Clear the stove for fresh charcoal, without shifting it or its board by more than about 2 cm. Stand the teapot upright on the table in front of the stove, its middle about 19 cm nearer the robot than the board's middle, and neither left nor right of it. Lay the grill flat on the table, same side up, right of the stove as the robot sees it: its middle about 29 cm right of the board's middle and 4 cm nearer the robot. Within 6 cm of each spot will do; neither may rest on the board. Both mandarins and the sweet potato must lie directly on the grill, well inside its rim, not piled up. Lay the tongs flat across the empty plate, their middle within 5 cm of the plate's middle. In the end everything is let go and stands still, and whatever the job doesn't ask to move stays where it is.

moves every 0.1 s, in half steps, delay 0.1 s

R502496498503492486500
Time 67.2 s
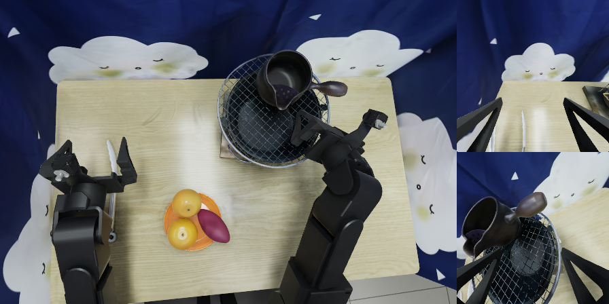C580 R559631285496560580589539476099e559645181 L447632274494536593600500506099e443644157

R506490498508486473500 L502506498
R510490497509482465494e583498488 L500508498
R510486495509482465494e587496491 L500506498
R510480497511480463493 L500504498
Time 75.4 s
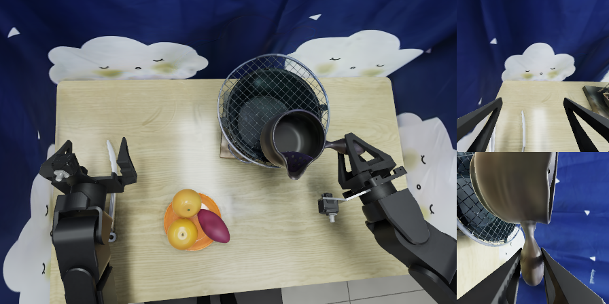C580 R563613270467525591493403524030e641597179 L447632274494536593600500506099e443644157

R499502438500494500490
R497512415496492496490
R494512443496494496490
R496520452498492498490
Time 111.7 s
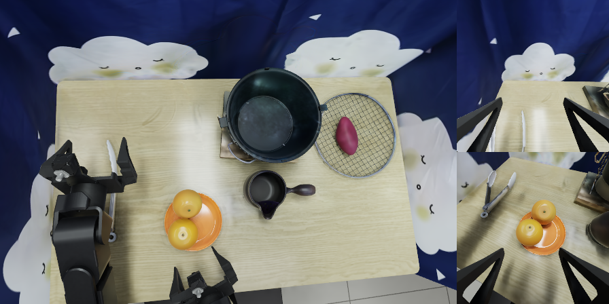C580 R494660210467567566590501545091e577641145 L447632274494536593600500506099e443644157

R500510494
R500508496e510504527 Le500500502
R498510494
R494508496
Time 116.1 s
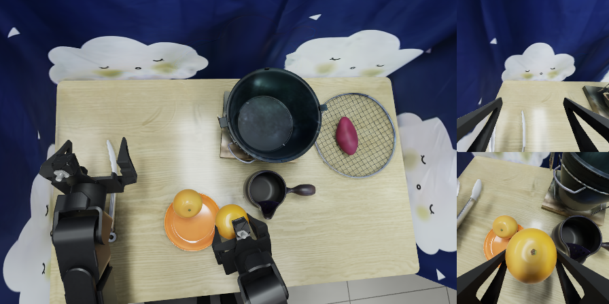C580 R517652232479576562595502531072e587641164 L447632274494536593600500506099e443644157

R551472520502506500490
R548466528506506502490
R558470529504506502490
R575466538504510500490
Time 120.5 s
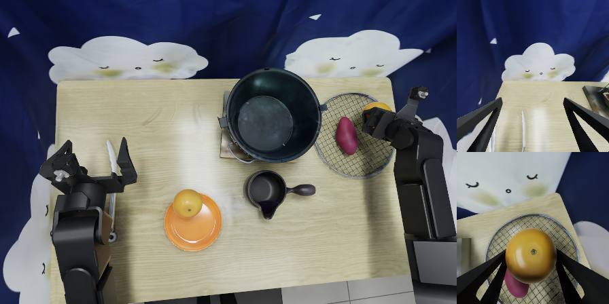C580 R617661298510581557597504477072e622618193 L447632274494536593600500506099e443644157

R513504511
R511504511500504500490
R511502511
R505500508
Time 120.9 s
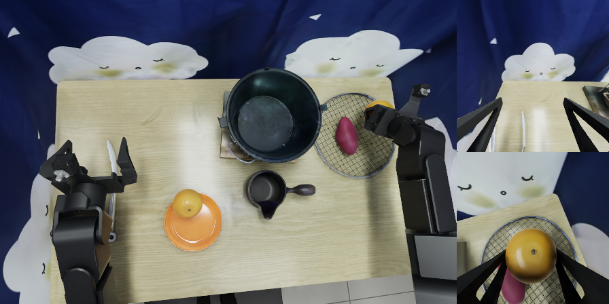C580 R619662299511582557597504476072e622617195 L447632274494536593600500506099e443644157

R504500504
hold
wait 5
R500518506502500498490
R501536508
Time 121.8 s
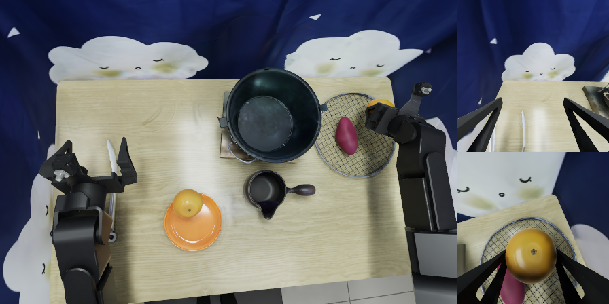C580 R620662300511581558597504475072e621617196 L447632274494536593600500506099e443644157

R500548502
R500544498496500498490
R502532500
R502520500
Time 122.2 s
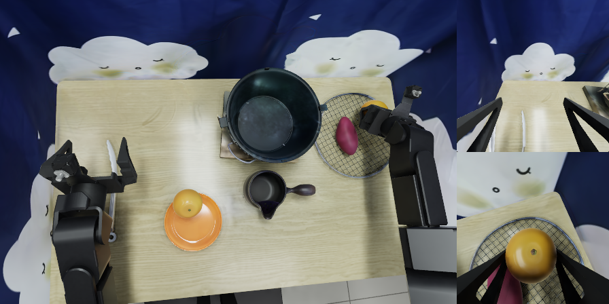C580 R621669302512580558597503475072e620618197 L447632274494536593600500506099e443644157

R500516500
R500516500
R496518500
R498520498
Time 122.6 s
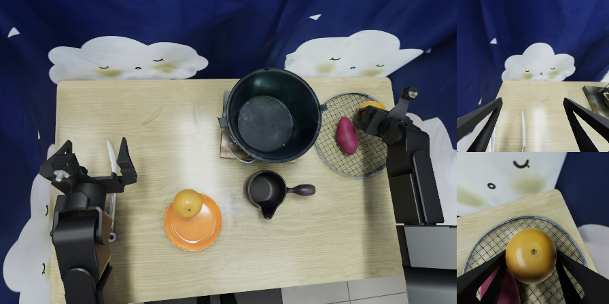C580 R621672302512580558597503475072e619619198 L447632274494536593600500506099e443644157

R498520498
R500514498
R498508500500500498517
R498502500500500498517
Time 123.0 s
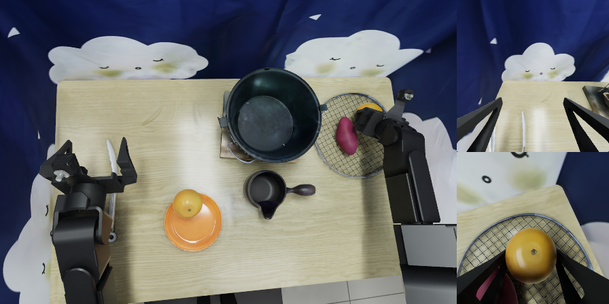C580 R621675302512581558597503475072e618619198 L447632274494536593600500506099e443644157

R496502500500500500515
hold
R496502500
hold
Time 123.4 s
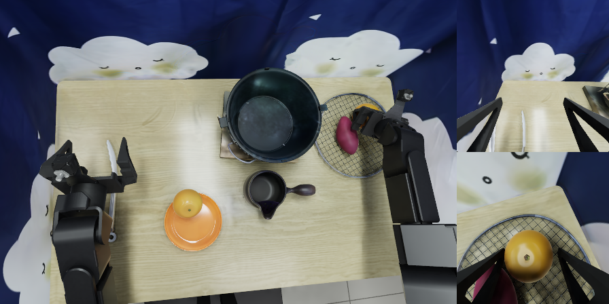C580 R621675302513580558597503475087e618620198 L447632274494536593600500506099e443644157

hold
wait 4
R495458482
R491418463
R467396455506492498505
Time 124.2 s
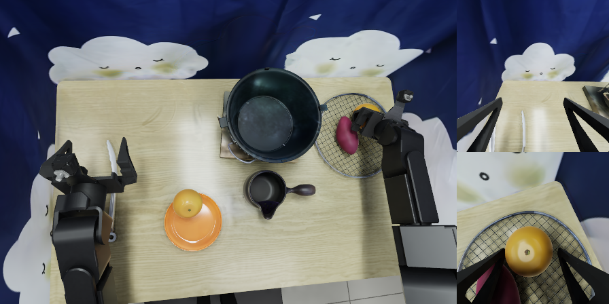C580 R619673299513582555596503473087e618620196 L447632274494536593600500506099e443644157

R462400451508490497505
R446430452508478499500
R440454451508468499500
R467470463504478498500
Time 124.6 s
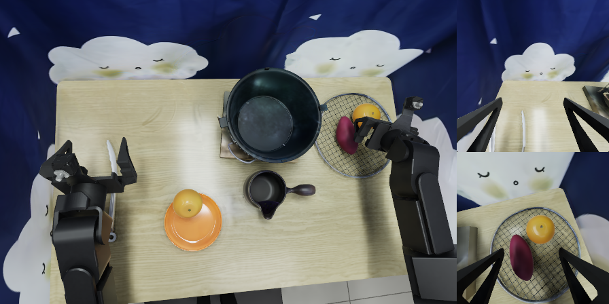C580 R611659290508581558599503483091e623618186 L447632274494536593600500506099e443644157

R467470463502482500500
R457468459502482500500
R448466450504478498500
R466476467502486500500
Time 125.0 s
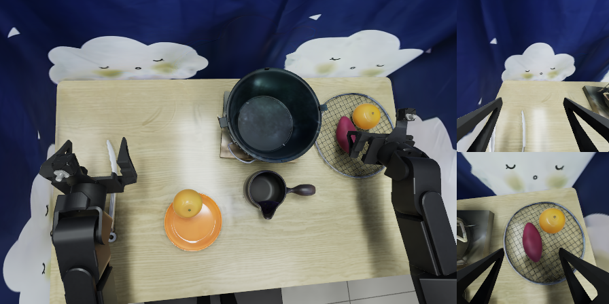C580 R603655282500580559600503496091e626617180 L447632274494536593600500506099e443644157

R466474467502486500500
R459470459502482500500e508494469
R446468446502476500500e509492461
R466476467504486500500
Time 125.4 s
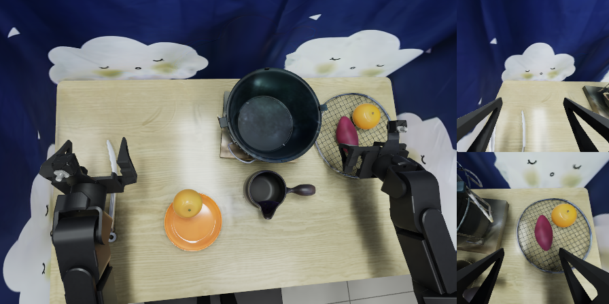C580 R594652274493581559600503507091e628616175 L447632274494536593600500506099e443644157

R466474469504486498500
R459472461502480498500
R444470445502474498500
R465478465502484500500
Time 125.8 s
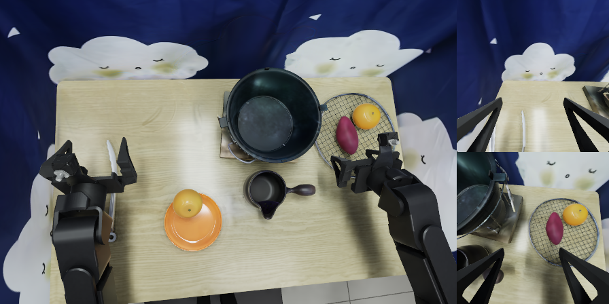C580 R587648268487580559598502518091e629615171 L447632274494536593600500506099e443644157

R459482465502482500500
R449482458500478500500
R436480447500472500500
R458484467502482500500
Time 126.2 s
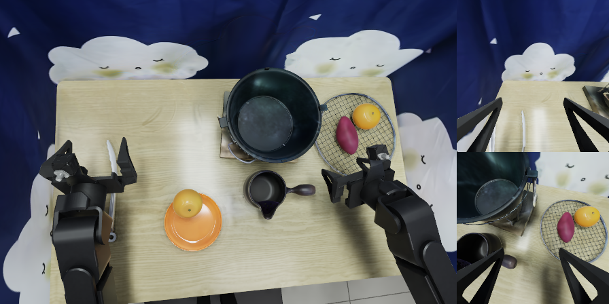C580 R578646261480579557595502531091e630614168 L447632274494536593600500506099e443644157

R458488467500482498500
R445492460500476498500
R429488452502472500500
R456490469500482500500
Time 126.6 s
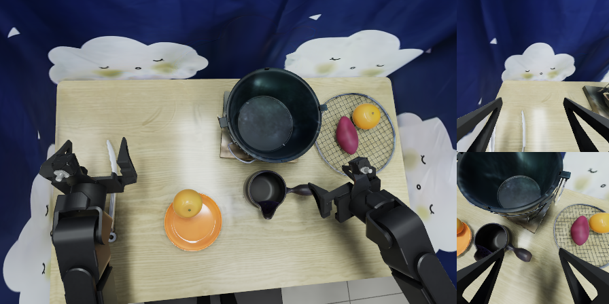C580 R568644255472579554590502543091e630613168 L447632274494536593600500506099e443644157

R454494470500484500500
R442496469502480500500
R423494462502476502500
R448490478502484502500e482522503
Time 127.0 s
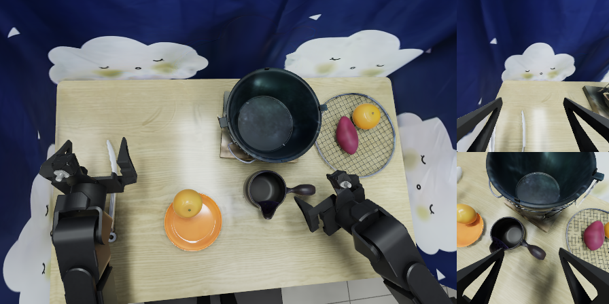C580 R559645249467580550584501554091e629615169 L447632274494536593600500506099e443644157

R447492480502484504500
R441500479502482502500
R424502474502478502500
R449496482502486502500
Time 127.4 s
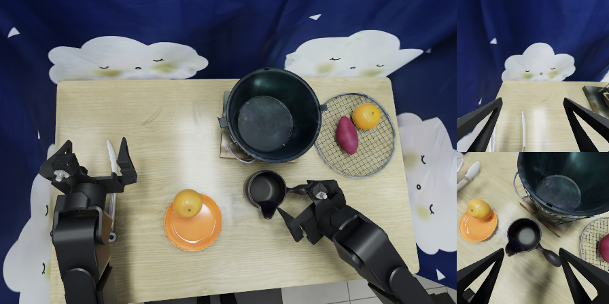C580 R548646245461580546577501564091e625619171 L447632274494536593600500506099e443644157

R449498486502486502500
R439506485502482500500
R421512482502480502500
R453510488500488502500
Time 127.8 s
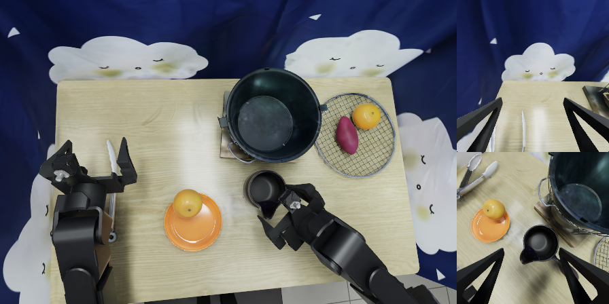C580 R536646242456579542569500572091e619624174 L447632274494536593600500506099e443644157

R459520491496488500500
R448526492498484498500
R430530493498482500500
R456522493498488500500
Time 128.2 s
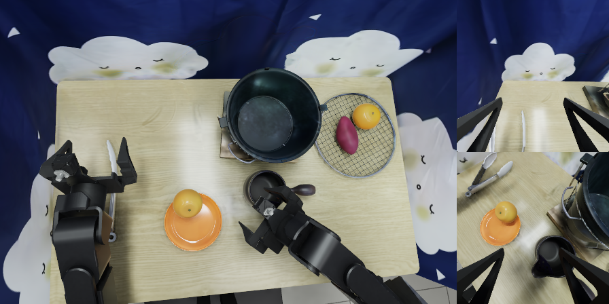C580 R525649239451579537561500579091e613629179 L447632274494536593600500506099e443644157

R460522497498488500500
R450528494500484498500
R438530495500482498500
R456522495498488500500
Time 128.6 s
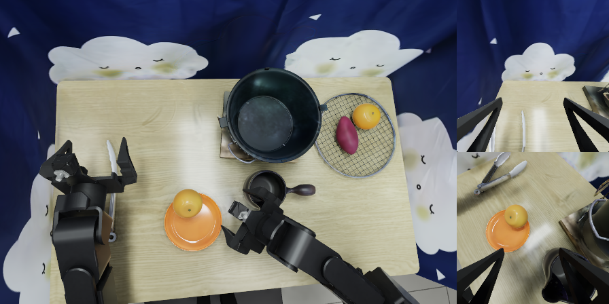C580 R515653238448579532552500585091e607632183 L447632274494536593600500506099e443644157

R470520500498492498500
R472520498498492498500
R466518497498490500500
R474516498498492498500
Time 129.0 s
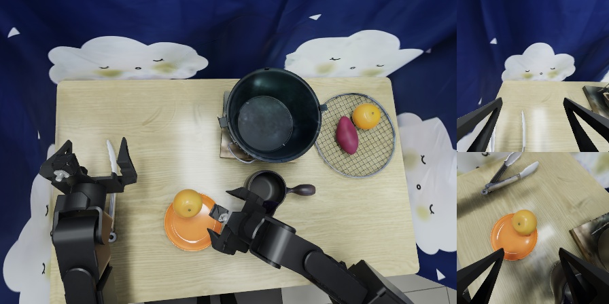C580 R507656237445579528546501589091e602634187 L447632274494536593600500506099e443644157

R484514501500494498500
R486510499
R488512499498496498500
R486510499
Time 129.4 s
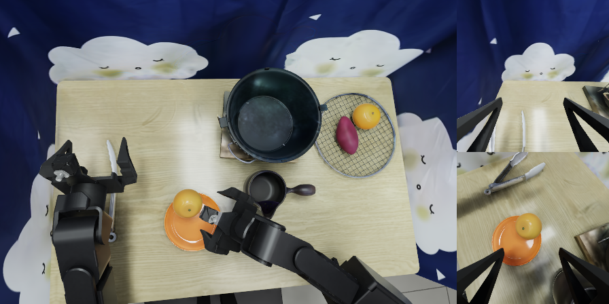C580 R503658236444579526542500591091e599635189 L447632274494536593600500506099e443644157

R486508501500496500500e486506501
R488510497
R496510500
R502508500
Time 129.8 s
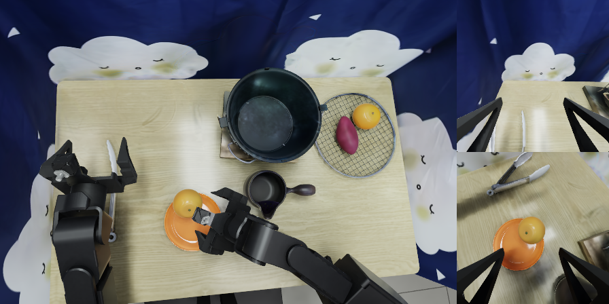C580 R500659236444579524539500592091e596636189 L447632274494536593600500506099e443644157

R504506500
R504506500
R502506500
R502504500
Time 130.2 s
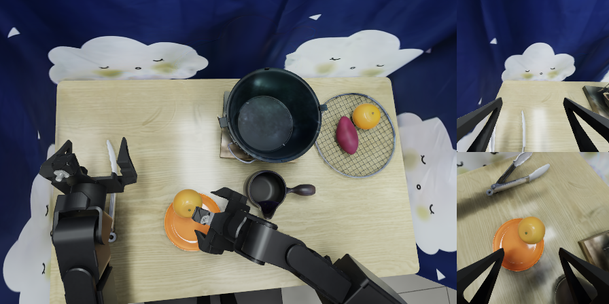C580 R500659236444579524539500592091e596636189 L447632274494536593600500506099e443644157

hold
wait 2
R484524505498502498500
R467548511498506496500
R463550509496506496500
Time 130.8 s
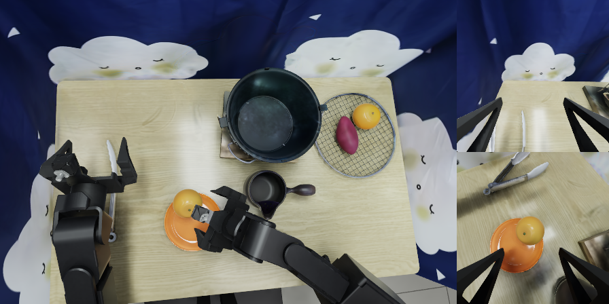C580 R499662238445579526541499591091e594637189 L447632274494536593600500506099e443644157

R461552505494504498500
R461554513498506496500
R463556511498504496500
R465548509
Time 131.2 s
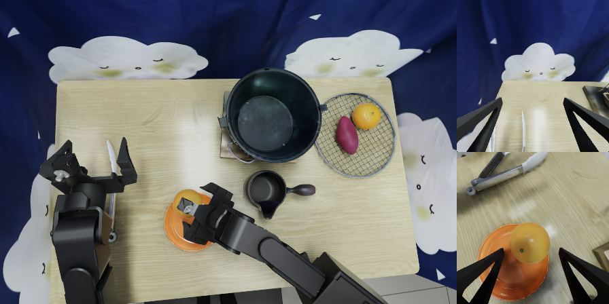C580 R492672239447581527545500589091e586640189 L447632274494536593600500506099e443644157

R485526511500500498460
R493510508500498496460
R494496504502498500467
R494494506502498500475
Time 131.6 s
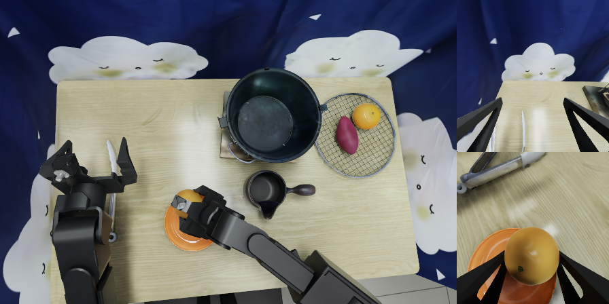C580 R489677240448581526546501589070e583641190 L447632274494536593600500506099e443644157

R496494504502498500475
R496494504502498500475
R498466502
R498436502
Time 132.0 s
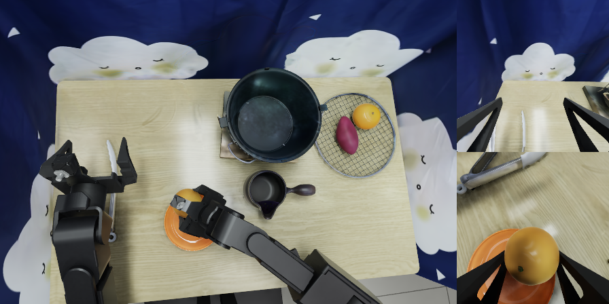C580 R489677241449582526546501589070e583640191 L447632274494536593600500506099e443644157

R494408504504500506490
R491422507505500508490
R516434505504506506490
R542440501502510504490
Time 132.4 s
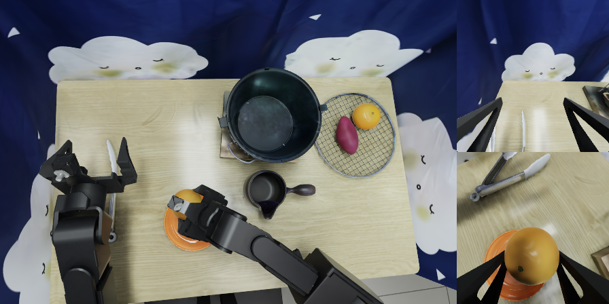C580 R490667240450583525546501589070e583640192 L447632274494536593600500506099e443644157

R544440499504510506490
R561460495502512502490
R567468493498514502490
R577466494500516502490
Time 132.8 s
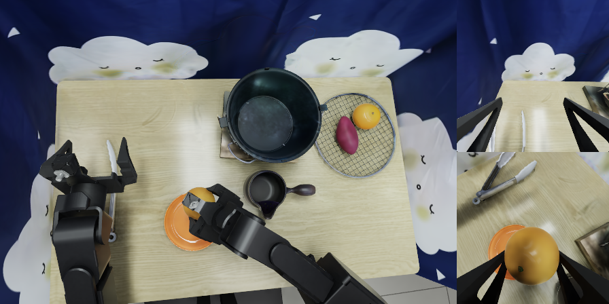C580 R499659241451583529553501585070e588639189 L447632274494536593600500506099e443644157

R554472496502510502490
R553472492500508502490
R563470493500512502490
R579466494502516500490
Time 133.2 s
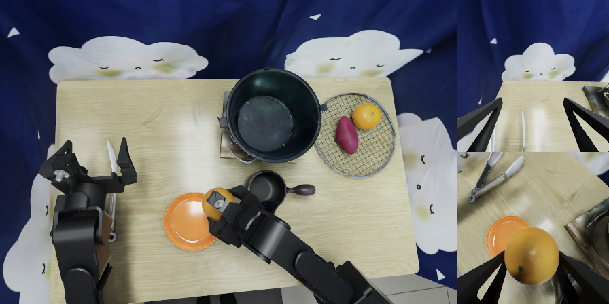C580 R510655241454583532560503580070e595638184 L447632274494536593600500506099e443644157

R555474492500510500490
R551470494502508502490e547476488
R563470495500512502490e557470486
R583470494500514498490
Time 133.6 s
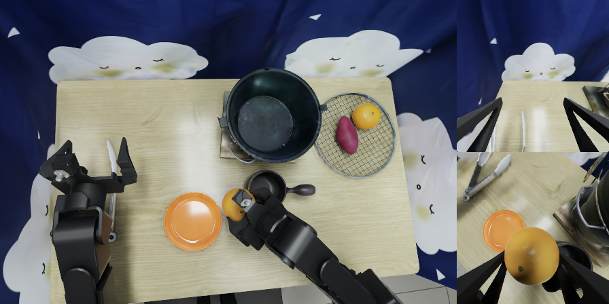C580 R521652240457584534567504574070e603634180 L447632274494536593600500506099e443644157

R553474494502510500490
R550474496502508502490
R562474499500512502490
R584476503502516496490
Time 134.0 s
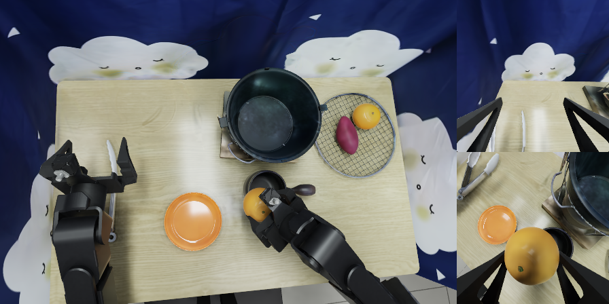C580 R533649241460584537573505568070e612629177 L447632274494536593600500506099e443644157

R552480498502508498490e551460490
R550482500500508500490e551458494
R562482505500510500490
R577480512502516498490
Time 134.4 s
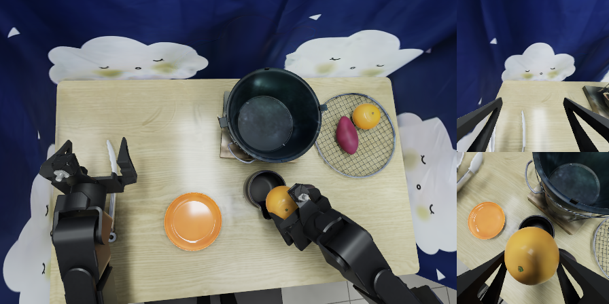C580 R545647242464585539579505561070e622622174 L447632274494536593600500506099e443644157

R554486502500510498490
R550488506500508500490
R559490513500512500490
R583496517498518494490
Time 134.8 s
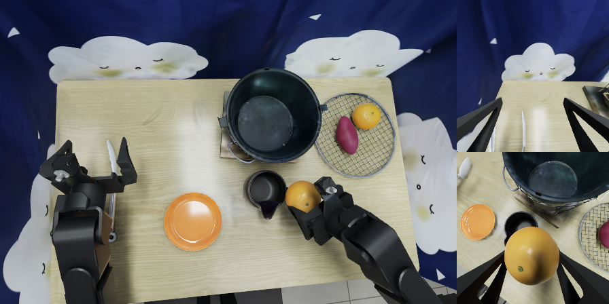C580 R556645244467585542584506554070e628616171 L447632274494536593600500506099e443644157

R555500510498512498490
R557506516498512498490
R565510521496514498490
R584512529496518494490
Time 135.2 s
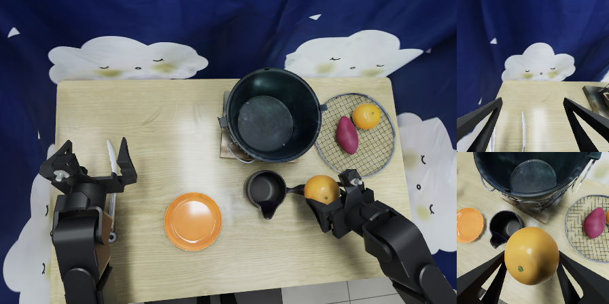C580 R567645248471585544589506546070e632611168 L447632274494536593600500506099e443644157

R559508519496514496490
R557512518496514498490 L496518480492496499500
R560514525498514500490 L491534461484492497500
R580520534496518496490 L490546445478492496500
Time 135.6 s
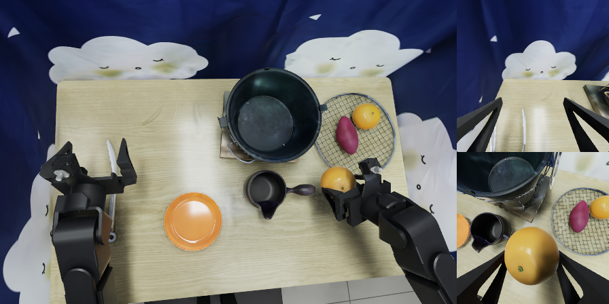C580 R578646253476586545593507537070e634608167 L447634273493539592600500507099e444644156

R558514523496514496490 L493530459486494497500
R552512524498512498490 L493522461488492497500
R557510535498514500490 L491530455484490495500
R575516544498518498490 L492542443480490494500
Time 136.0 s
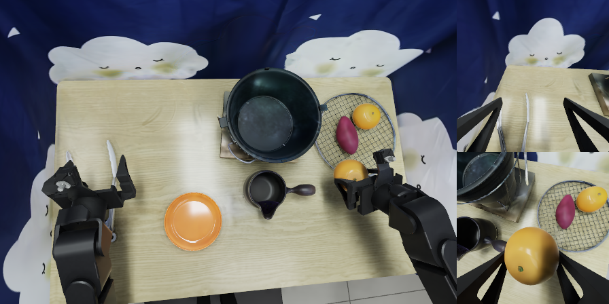C580 R588650257481587545596507528070e635607167 L445641265490550586599499512099e444643150

R558510533500512496490 L493532459486494495500
R554512528498512498490 L495526461488494495500
R559512535498514498490 L491530455484490495500
R575514546498518498490 L490542443480490494500
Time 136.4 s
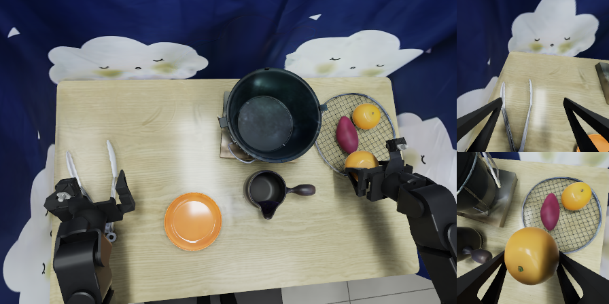C580 R598654263485588545598506519070e636607169 L443648256487560579599499517099e446643144

R556508530498512498490 L495530459486492495500
R556510528498512498490 L493526461488492497500
R559510535500514498490 L493530455484492497500
R569514541498518498490 L492542445480490494500
